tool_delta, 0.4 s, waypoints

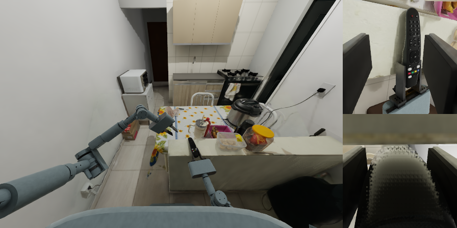R 169 672 411, -16 6 98, -99 0 -17, 44. L 13 543 487, 63 77 13, 76 -64 15, 41. Base. Camera 694, -1 61 79, 100 1 0

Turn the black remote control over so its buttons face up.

R506498500500501502489 L499500501500499499499 B500500500
